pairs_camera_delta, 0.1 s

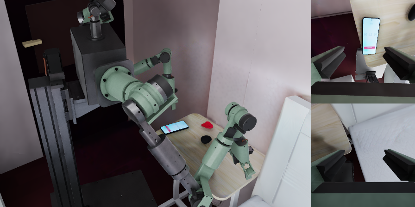R 350 270 1377, 26 75 61, 33 53 -78, 75. L 84 19 2024, 7 90 43, 42 36 -83, 75. Base. Camera 1290, 0 -83 -56

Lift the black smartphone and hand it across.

R: position x=+0 y=+0 z=+0 rotation rx=+0.1 ry=+0.0 rz=+0.0 | L: position x=+2 y=+3 z=-3 rotation rx=-0.3 ry=+0.2 rz=-0.1 | base forward=+0 left=+0 turn_left=+0.0
